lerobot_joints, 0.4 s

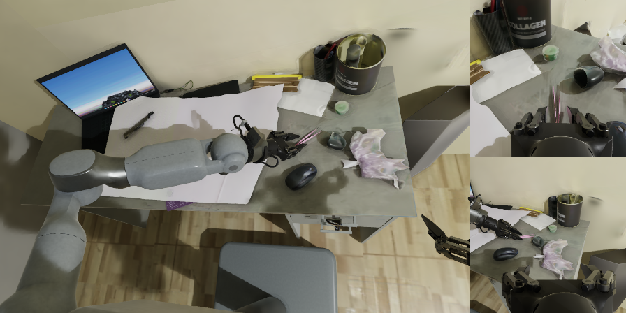R joints 43 -54 -66 125 55 -33 -51, 300 -436 235, 74 33 -58, 41 -91 -1, 89. L joints -12 -70 74 -84 -84 22 -17, 551 -156 16, 45 -60 -66, -80 -60 0, 37. Camera 157 -201 850, 37 27 -89, 9 -96 -26
{"right_j1.pos": 42.6, "right_j2.pos": -53.6, "right_j3.pos": -66.3, "right_j4.pos": 124.7, "right_j5.pos": 55.1, "right_j6.pos": -33.2, "right_j7.pos": -51.3, "right_grip.pos": 100, "left_j1.pos": -12.1, "left_j2.pos": -69.9, "left_j3.pos": 74.2, "left_j4.pos": -84.3, "left_j5.pos": -83.8, "left_j6.pos": 21.9, "left_j7.pos": -16.8, "left_grip.pos": 41}

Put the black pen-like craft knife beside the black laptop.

{"right_j1.pos": 42.6, "right_j2.pos": -53.6, "right_j3.pos": -66.3, "right_j4.pos": 124.7, "right_j5.pos": 55.1, "right_j6.pos": -33.2, "right_j7.pos": -51.3, "right_grip.pos": 100, "left_j1.pos": -17.3, "left_j2.pos": -63.7, "left_j3.pos": 72.3, "left_j4.pos": -90.7, "left_j5.pos": -87.2, "left_j6.pos": 26.8, "left_j7.pos": -16.3, "left_grip.pos": 56}
